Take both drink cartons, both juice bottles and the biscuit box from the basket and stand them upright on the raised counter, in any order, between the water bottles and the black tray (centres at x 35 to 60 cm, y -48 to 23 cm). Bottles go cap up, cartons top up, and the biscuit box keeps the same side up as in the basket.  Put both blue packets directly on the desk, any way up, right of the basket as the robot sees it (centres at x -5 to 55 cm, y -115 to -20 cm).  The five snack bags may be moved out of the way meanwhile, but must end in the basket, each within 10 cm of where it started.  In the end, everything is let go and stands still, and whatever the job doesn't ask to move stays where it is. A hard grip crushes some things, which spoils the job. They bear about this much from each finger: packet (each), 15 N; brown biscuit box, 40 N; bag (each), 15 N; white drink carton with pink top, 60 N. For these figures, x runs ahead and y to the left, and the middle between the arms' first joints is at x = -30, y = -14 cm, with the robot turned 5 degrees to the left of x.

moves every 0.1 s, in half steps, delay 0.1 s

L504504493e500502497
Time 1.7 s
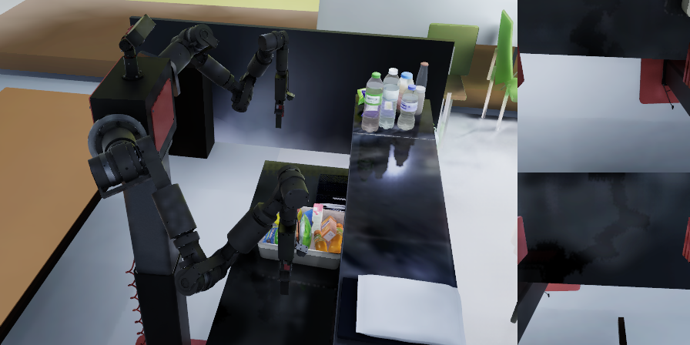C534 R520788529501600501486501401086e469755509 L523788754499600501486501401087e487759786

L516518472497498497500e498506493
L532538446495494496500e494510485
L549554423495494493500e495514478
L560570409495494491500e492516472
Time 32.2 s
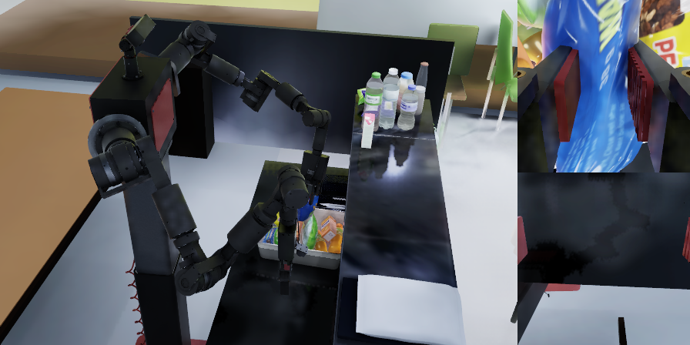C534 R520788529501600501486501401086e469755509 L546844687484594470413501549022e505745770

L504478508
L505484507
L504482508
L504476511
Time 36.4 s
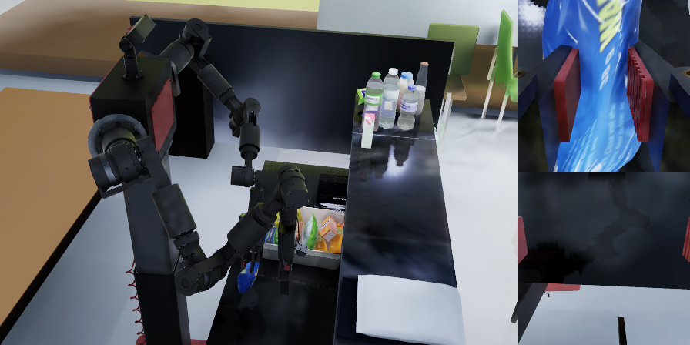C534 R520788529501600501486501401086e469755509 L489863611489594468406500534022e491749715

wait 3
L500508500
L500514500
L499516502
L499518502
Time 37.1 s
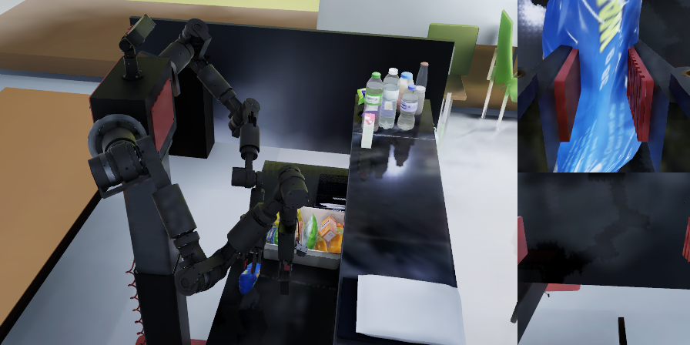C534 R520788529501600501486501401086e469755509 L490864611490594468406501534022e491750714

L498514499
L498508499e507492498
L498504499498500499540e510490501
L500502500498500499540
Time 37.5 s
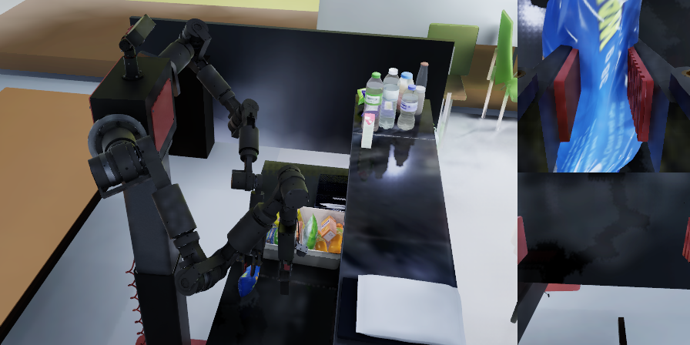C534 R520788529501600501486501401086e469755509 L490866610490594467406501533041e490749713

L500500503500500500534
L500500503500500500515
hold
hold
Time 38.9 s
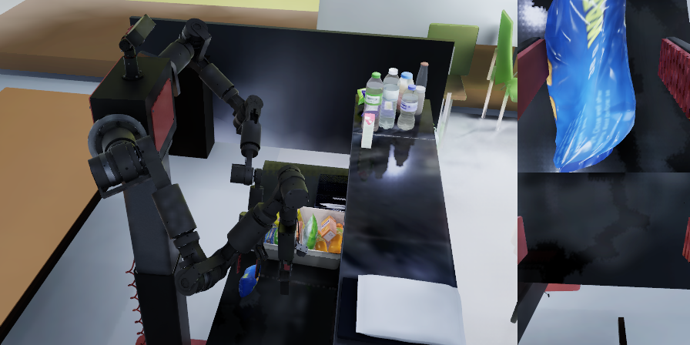C534 R520788529501600501486501401086e469755509 L489859611490594467406501533064e495746716

L504482501
L504482501
L500474500
L500482500
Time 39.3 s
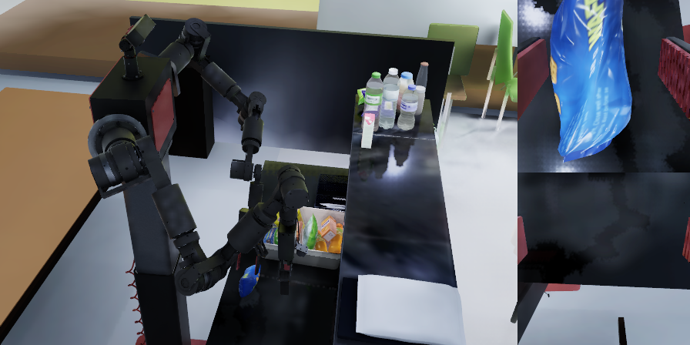C534 R520788529501600501486501401086e469755509 L489855611490594467406501533064e497743716

L503494500
hold
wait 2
L498500506e501506508
L499500523497500503500e505520535
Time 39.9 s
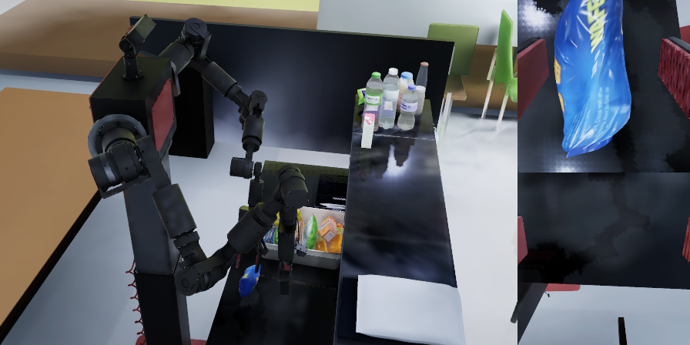C534 R520788529501600501486501401086e469755509 L490854611490594467406502534064e499744720

L505496544492500506500e508538575
L523490566489498504500e504552610
L552482588487494500500e497558638
L584470609486490491500e483556661
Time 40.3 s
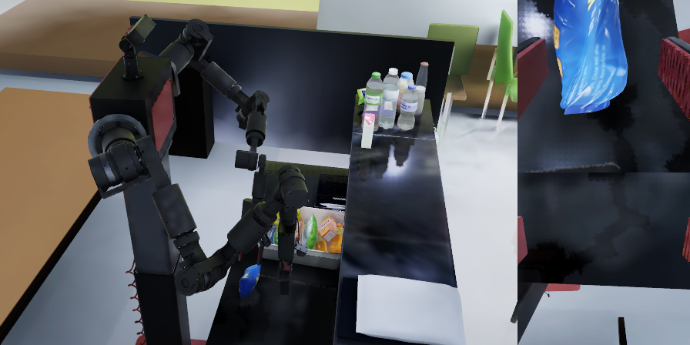C534 R520788529501600501486501401086e469755509 L494851623488591460406503533064e498752739

L620458637487484481500e467546676
L646448662491482474500e454532680
L660438683496480468500e444514670
L655430689501478464500e440498653
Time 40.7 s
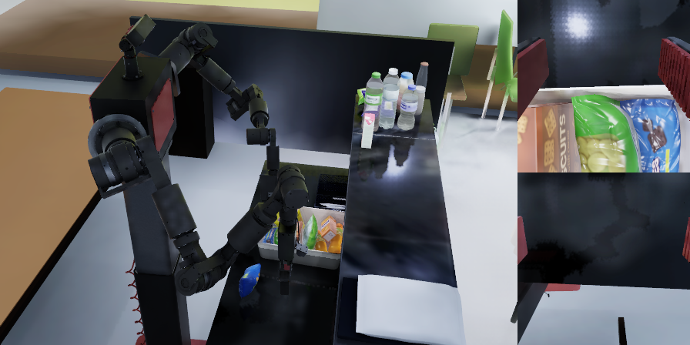C534 R520788529501600501486501401086e469755509 L523839654510588453405523521064e491758772

L632428678505480465500e445488628
L598438645507486472500e455482595
L556460592504492483500e471486557
L520484535501496493500e488494524
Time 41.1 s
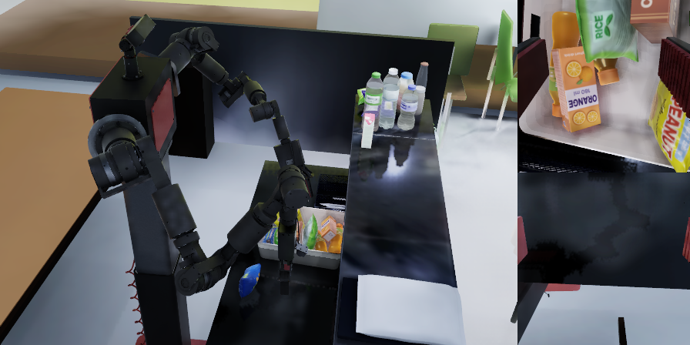C534 R520788529501600501486501401086e469755509 L545827684533585459410541512064e482757793

L504498508
hold
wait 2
L513512500498498499500e497504497
L543540505496490492500e484516494
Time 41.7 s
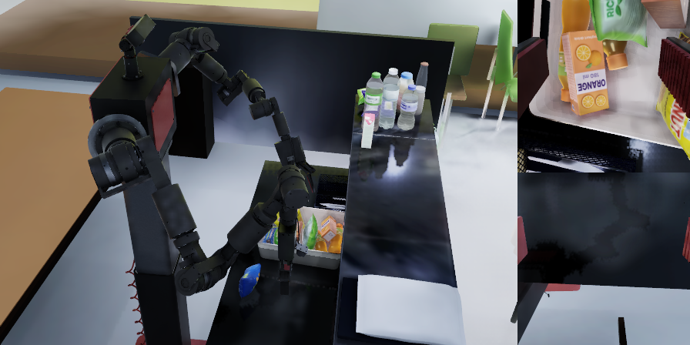C534 R520788529501600501486501401086e469755509 L546827684534584458410542511064e480758794

L565576513496482486500e466528490
L564602520496484483500e455536486
L546608523496490483500e451536487
L519598521497496487500e454530490
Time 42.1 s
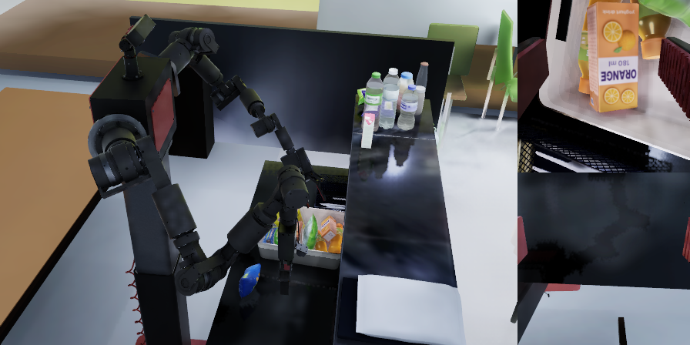C534 R520788529501600501486501401086e469755509 L560845687549577460415553500064e474763792

L503568515501500493500e468520491
L496528507e488508495
L497506500
hold
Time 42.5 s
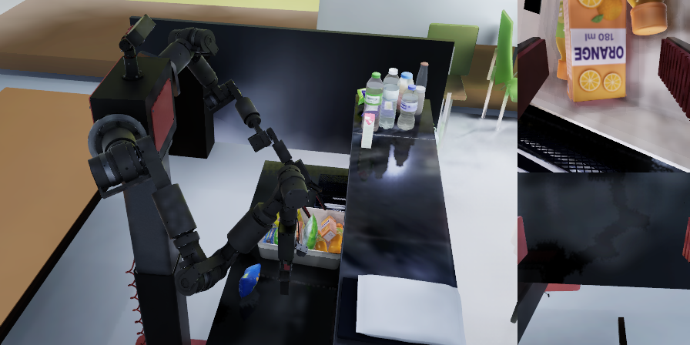C534 R520788529501600501486501401086e469755509 L560854690551576460417555500064e469766791

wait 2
L507508501
L511516499
L513520500
L513520497500498500500
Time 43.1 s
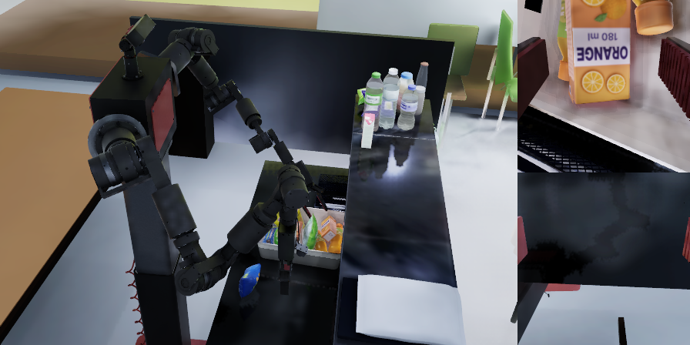C534 R520788529501600501486501401086e469755509 L562857690551576460417555500064e470766789

L513518497
L513518497
L514518499
L513520500
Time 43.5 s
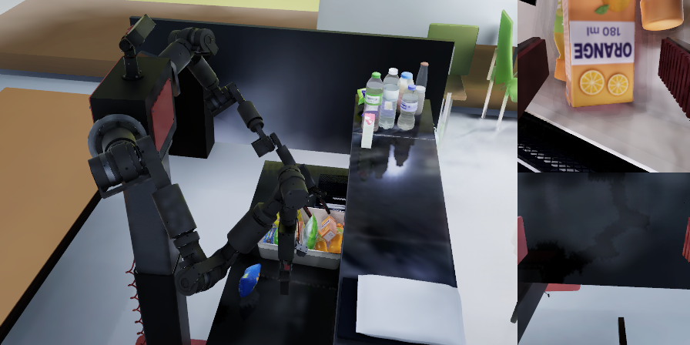C534 R520788529501600501486501401086e469755509 L565860690551576461417556499064e471767787

L512520495500498500496
L512518492
L510516488
L512518489
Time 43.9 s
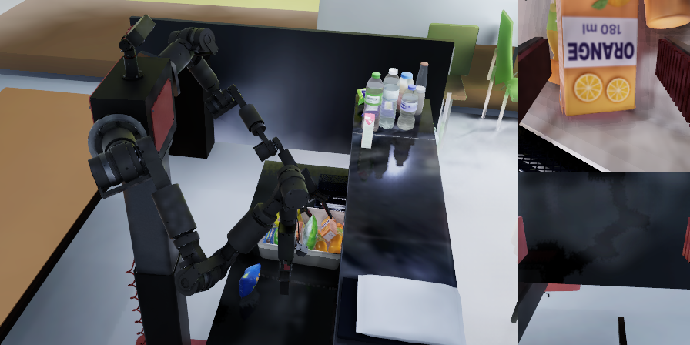C534 R520788529501600501486501401086e469755509 L567864688552576461417555498061e472768783

L512518489
L512518489
L512518489
L512518489
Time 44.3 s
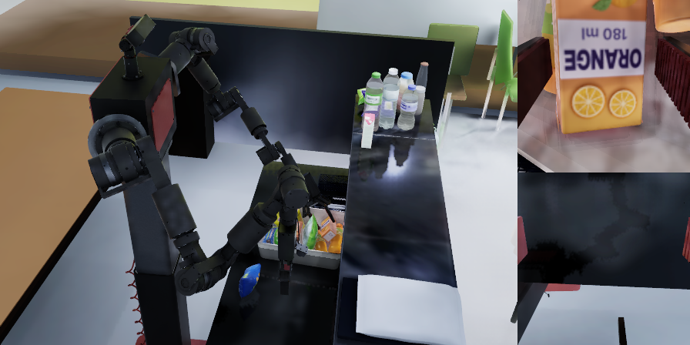C534 R520788529501600501486501401086e469755509 L570869686552576461417556498061e473769779

L506510492500502500493
L503502497501502498493
L500500500500500500486
L500500500500500500486
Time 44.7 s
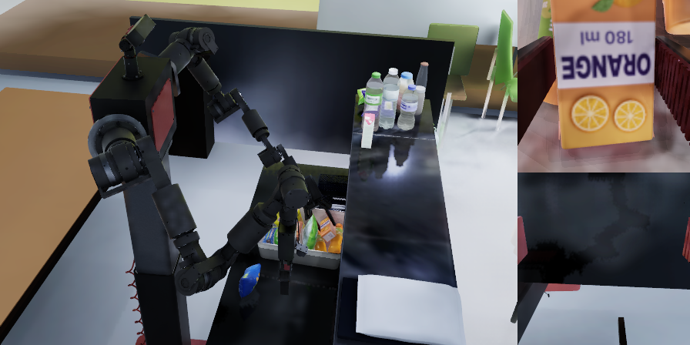C534 R520788529501600501486501401086e469755509 L571869685552576461417556499052e474769778

L500500500500500500486
L500500500500500500486
L500500500500500500493
L500500500500500500493
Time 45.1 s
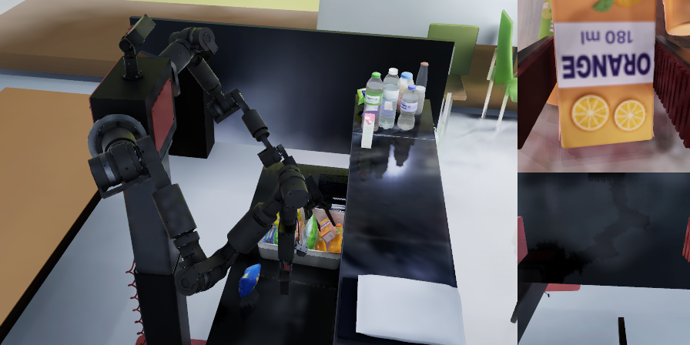C534 R520788529501600501486501401086e469755509 L571869685552576461417556499051e474769778

L500488500500500500493
L500476500
L500478500
L500478500
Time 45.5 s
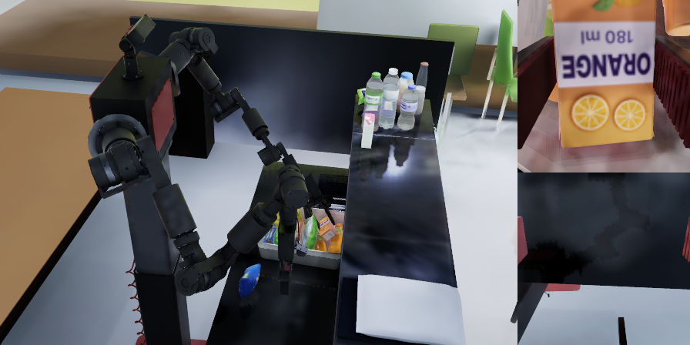C534 R520788529501600501486501401086e469755509 L570866685551576461417555499051e475768779

L500474500
L501478498
L502480501
L502474501
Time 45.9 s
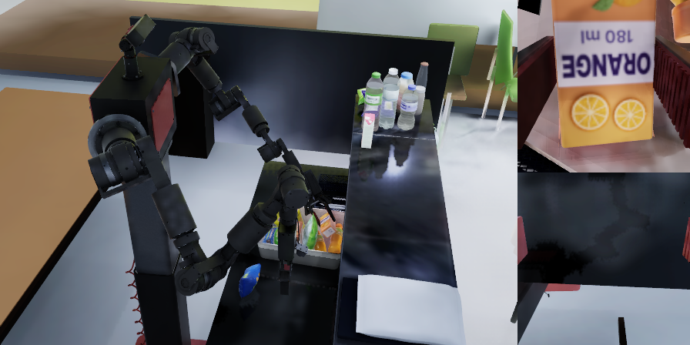C534 R520788529501600501486501401086e469755509 L570862685551577461417555499051e475767781

L501478498
L501478498
L500474500
L503478500
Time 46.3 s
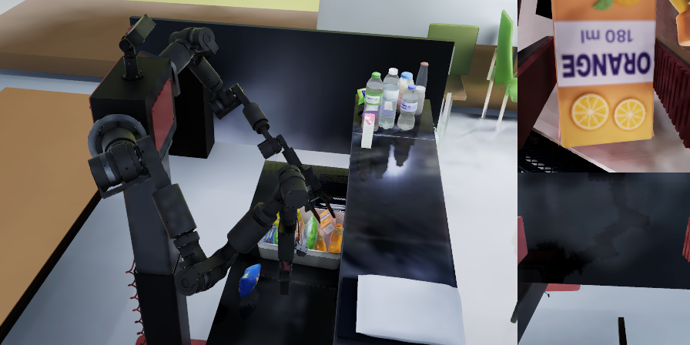C534 R520788529501600501486501401086e469755509 L570857685551577461417555499051e476766783

L503478500
L500472500
L500478500
L503490500
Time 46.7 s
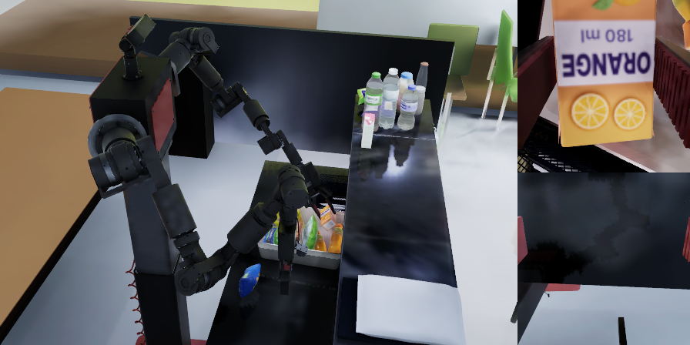C534 R520788529501600501486501401086e469755509 L570853685551576461417555499051e477765785

hold
hold
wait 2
L501494498e501500498
L505480494e507498495
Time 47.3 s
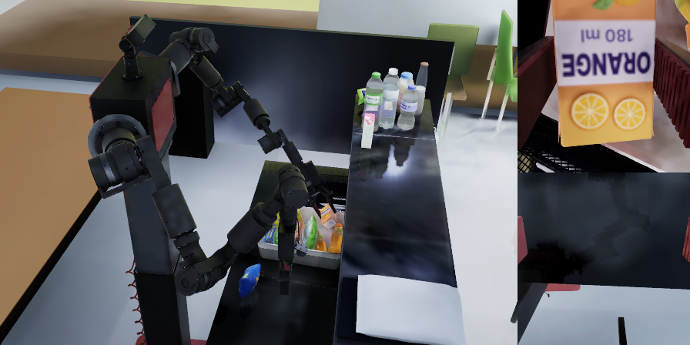C534 R520788529501600501486501401086e469755509 L570852685551577461417555499050e478765784

L507460485503498500490e513496490
L510440479506498499490e521494484
L509422474e527492481
L507406472506500499490e531490479
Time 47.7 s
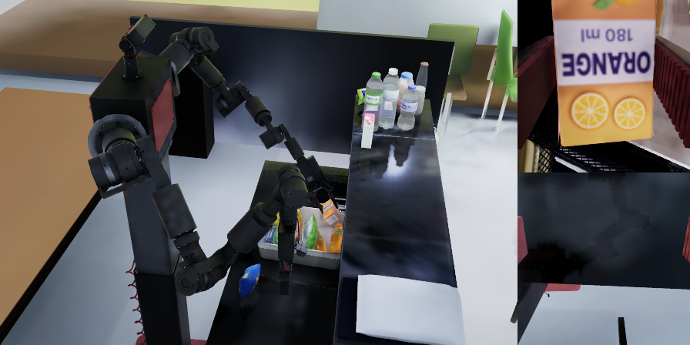C534 R520788529501600501486501401086e469755509 L572841682552578464417555500050e481763782

L501396474508500499490e535486474
L492386475507502501490e537484474
L483382480508504499490e537482474
L476380491511504499490e539480472
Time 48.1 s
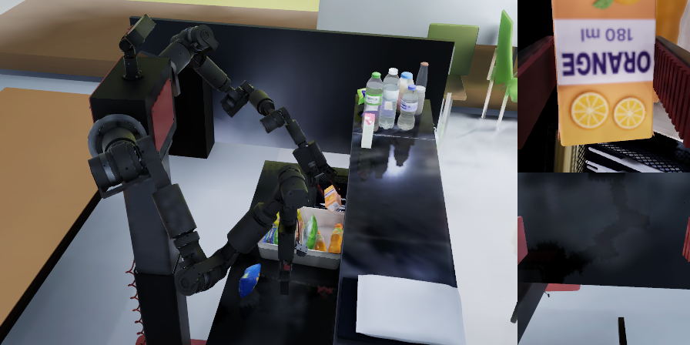C534 R520788529501600501486501401086e469755509 L570819678551580469417555504050e488760777

L467380499511506499490e537478471
L464384506511508499490e536478473
L461392512513508497490e533478473
L461400519511508496490e531478476
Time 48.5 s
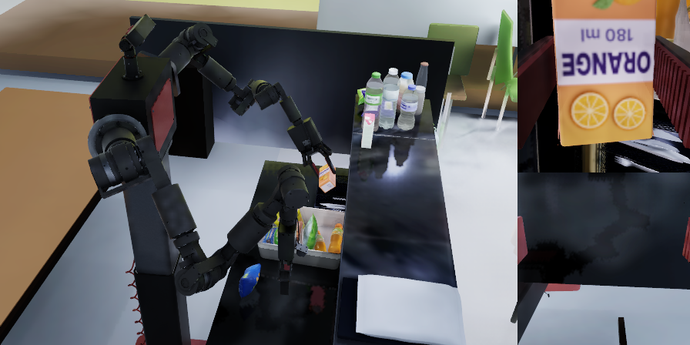C534 R520788529501600501486501401086e469755509 L563795680550583475417554514050e496756771

L462412523511508496490e527480481
L468426526511506496490e524480481
L474442525508506496490e518484484
L480456517505506497490e513488490
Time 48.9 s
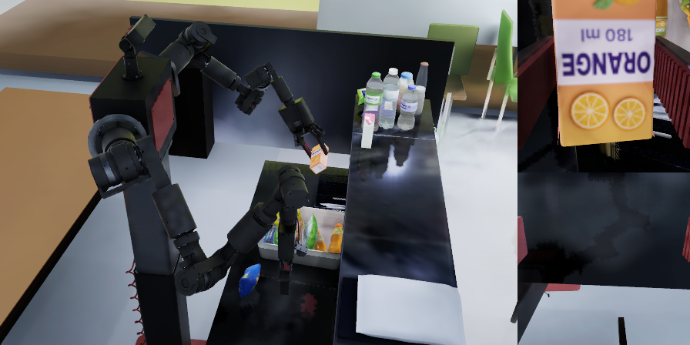C534 R520788529501600501486501401086e469755509 L555779686551583479420555523050e501752767

L488476511e509492492
L496490505e504496495
hold
hold
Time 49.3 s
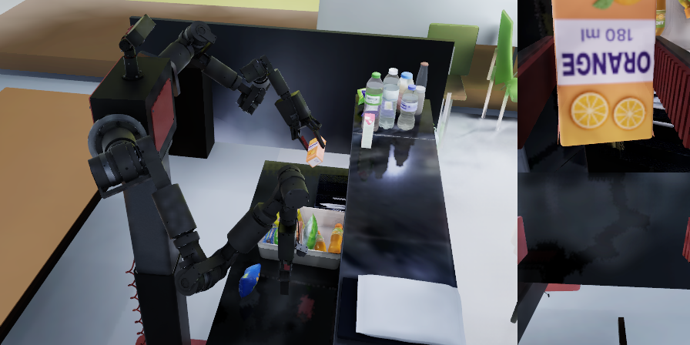C534 R520788529501600501486501401086e469755509 L554776687551583479420555524050e502751767

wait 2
L505498494501500498490e504496495
L521494481502504491490e506492492
L539484462503510484490e509488492
L556476448504514477490e515482489
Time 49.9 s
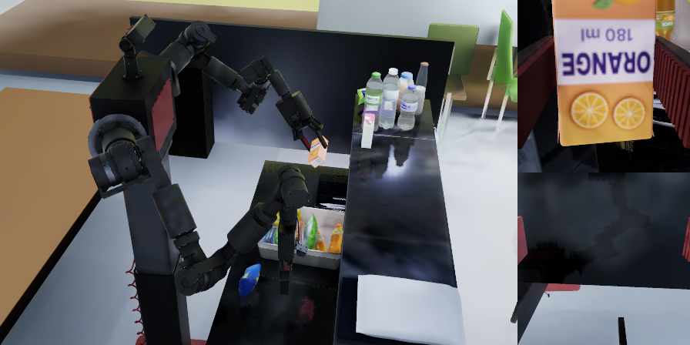C534 R520788529501600501486501401086e469755509 L560774681557579477427561529050e503749765

L572466433504516467490e517478489
L581458419506520461490e520474485
L587448408512528455490e524468484
L586440397515532450490e524466484
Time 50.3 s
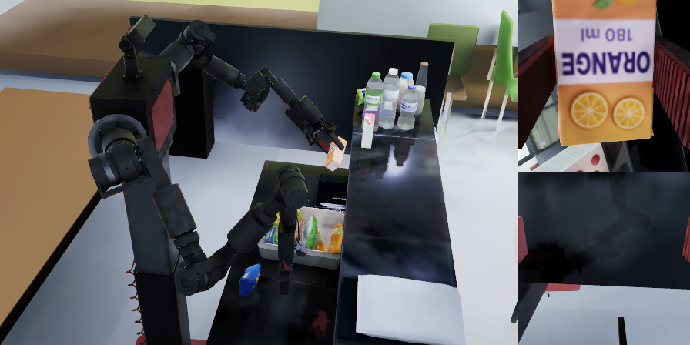C534 R520788529501600501486501401086e469755509 L575766666571564470450576542050e507745763

L580436392519534446490e524464481
L568434385523538441490e524462481
L552434382529542438490e523460482
L532444381536544439490e521460481
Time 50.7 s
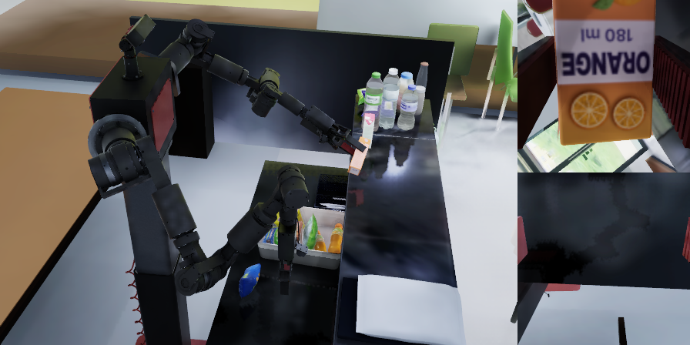C534 R520788529501600501486501401086e469755509 L589752641582536456500577564050e512737759

L518458385537544440490e519462480
L501476389540544442490e517464483
L490496403542542447490e516464484
L484514416541538451490e514466486
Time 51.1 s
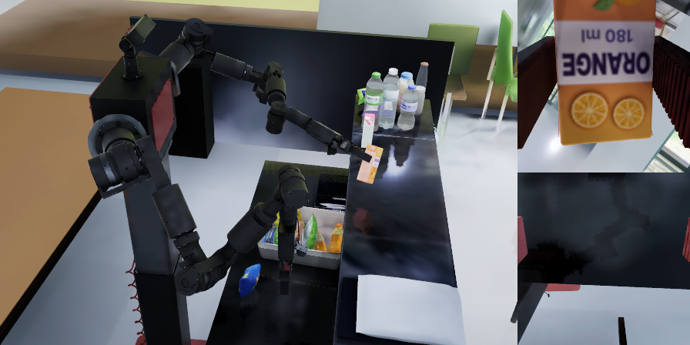C534 R520788529501600501486501401086e469755509 L590747616574517435555539574050e516729755

L481528432540536455490e510470488
L483534449536530463490e509476489
L488538464532524472490e506480492
L492532478524518481490e505486494
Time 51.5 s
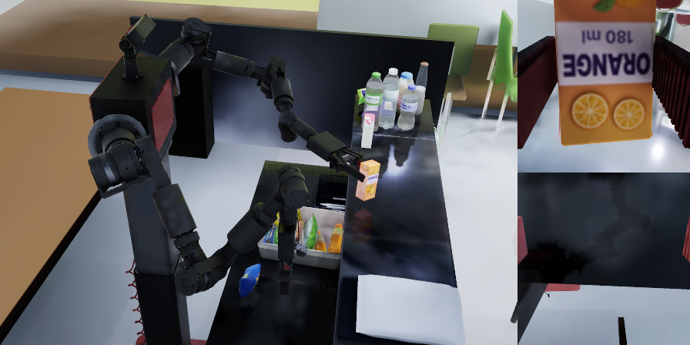C534 R520788529501600501486501401086e469755509 L587754606564517425575507566050e517725754

L496518489513510487490e503492497
L500506497504502495490e501496498
hold
hold
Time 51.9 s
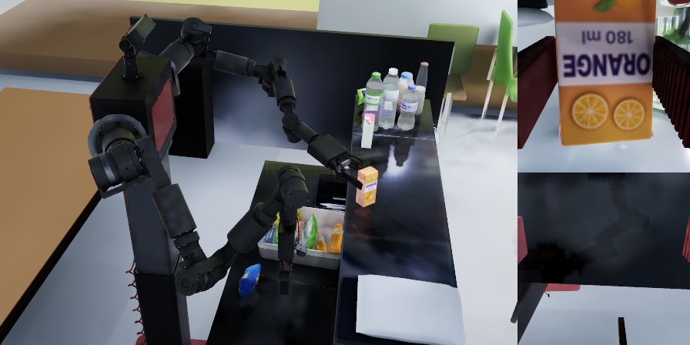C534 R520788529501600501486501401086e469755509 L586756605562518424578500563050e518723753

hold
hold
L500508500
L500516500
L500520500
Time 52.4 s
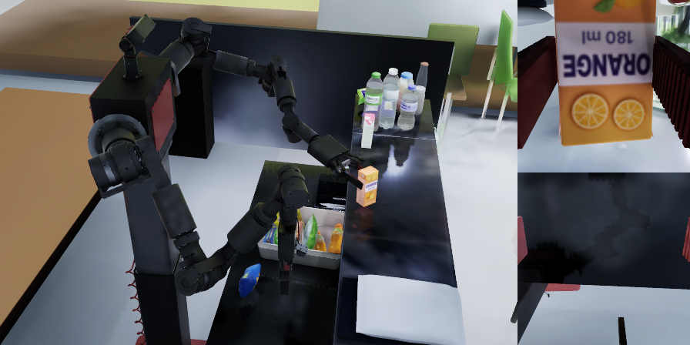C534 R520788529501600501486501401086e469755509 L586757605562518424578499563050e517724753

L500520500
L500516500
L500510500
L498506499500500500522
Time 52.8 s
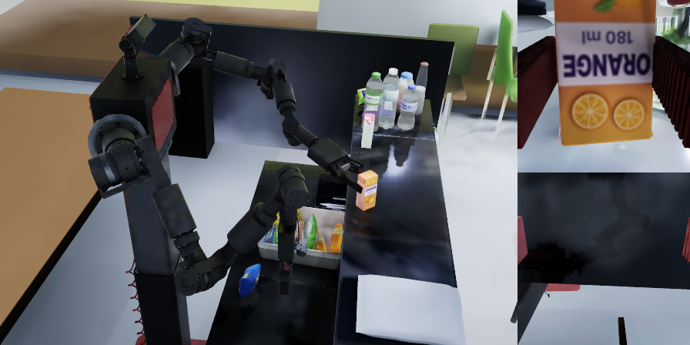C534 R520788529501600501486501401086e469755509 L586760605562518424578499563050e517726752

L498502499500500500522
L500500500500500500518
L500500500500500500505
hold
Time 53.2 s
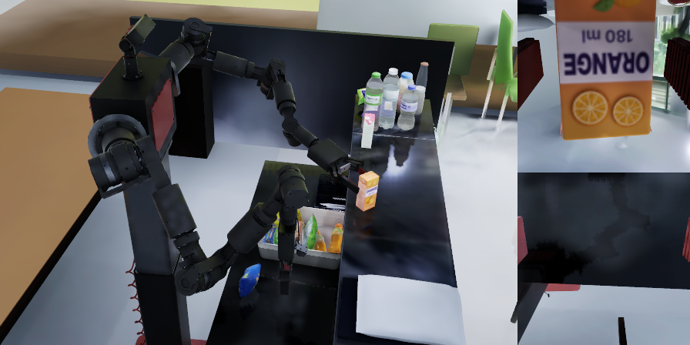C534 R520788529501600501486501401086e469755509 L586760605562517424578499563070e517726753

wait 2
L495498509
L488496514
L491496514
L493496512
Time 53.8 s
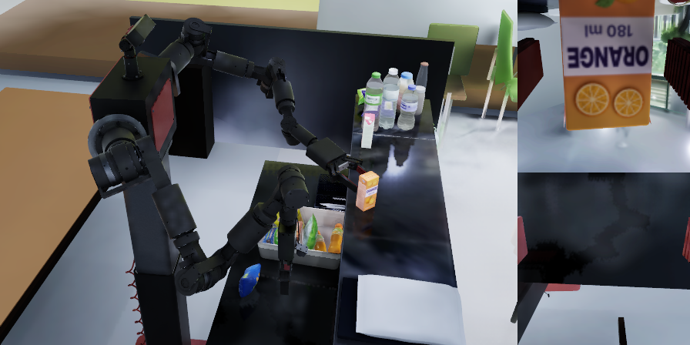C534 R520788529501600501486501401086e469755509 L585759606562517423578499563070e517725754

L491496514
L490496512
L492498509
L495498509
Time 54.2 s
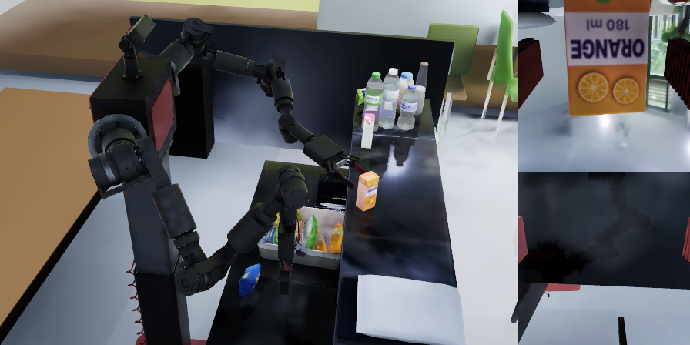C534 R520788529501600501486501401086e469755509 L583758609562517423578499563070e517725757

L495498509
L494498508
L495498506
L495496506
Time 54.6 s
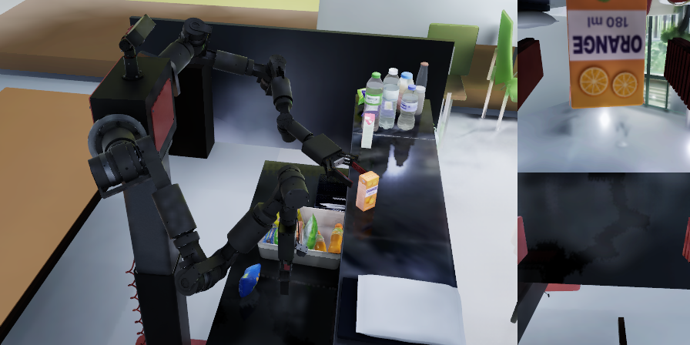C534 R520788529501600501486501401086e469755509 L581757610562517423578499563070e517725759

L496498507
L499500504
L496490507
L492478509
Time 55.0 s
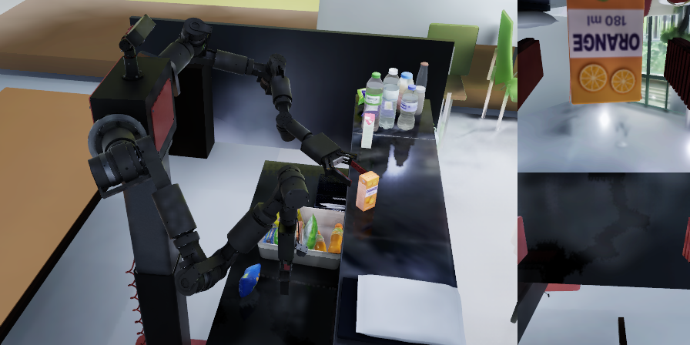C534 R520788529501600501486501401086e469755509 L581757612562518424578499563070e517724760

L494482508
L497494503
L500500500
hold
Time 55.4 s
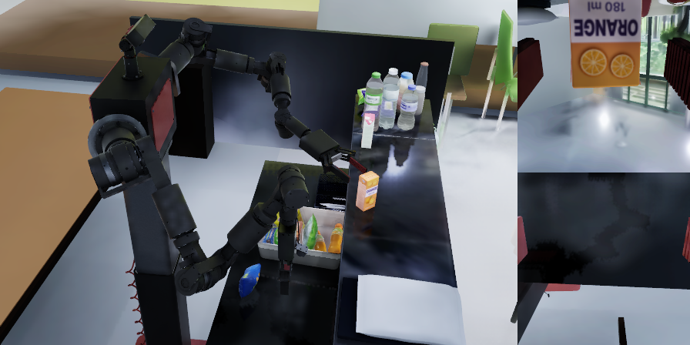C534 R520788529501600501486501401086e469755509 L580755613562517424578500563070e517724761

hold
L499500504496498505500e499504502
L493500512486490517500e493520505
L487500528475480534500e485540508
L483514548463470550500e476558514
L479530571457460561500e465572517
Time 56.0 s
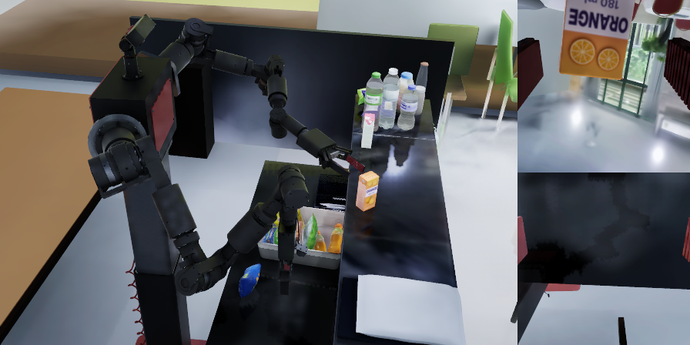C534 R520788529501600501486501401086e469755509 L579755619569519430565528571070e514730763

L477552596456454568500e456582521
L470572613457450573500e447584526
L460588628464448574500e439582530
L447596633469450571500e436576530
